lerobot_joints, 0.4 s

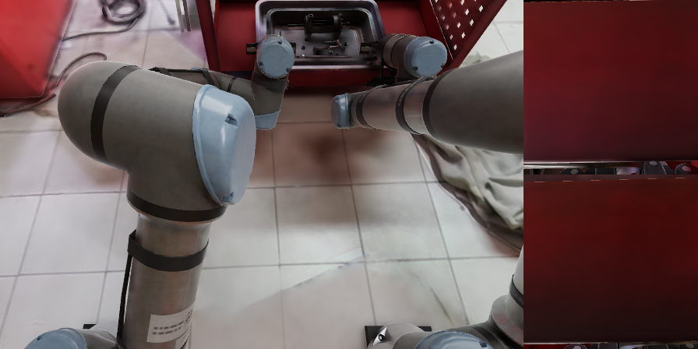R joints -80 -129 -103 15 83 -175, 795 -330 107, 79 2 -61, -2 100 0, 18. L joints -108 -136 -88 5 106 -193, 788 -27 107, 79 2 -62, -3 100 0, 18. Camera 57 -6 767, 44 0 -90, 1 -100 1
{"right_j1.pos": -80.1, "right_j2.pos": -129.3, "right_j3.pos": -103.3, "right_j4.pos": 14.8, "right_j5.pos": 83.3, "right_j6.pos": -175.1, "right_grip.pos": 21, "left_j1.pos": -108.4, "left_j2.pos": -136.3, "left_j3.pos": -87.8, "left_j4.pos": 4.6, "left_j5.pos": 105.6, "left_j6.pos": -192.8, "left_grip.pos": 21}

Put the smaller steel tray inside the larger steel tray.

{"right_j1.pos": -80.2, "right_j2.pos": -129.7, "right_j3.pos": -103.1, "right_j4.pos": 14.9, "right_j5.pos": 83.3, "right_j6.pos": -175.2, "right_grip.pos": 0, "left_j1.pos": -108.5, "left_j2.pos": -136.5, "left_j3.pos": -87.8, "left_j4.pos": 4.8, "left_j5.pos": 105.7, "left_j6.pos": -192.9, "left_grip.pos": 0}
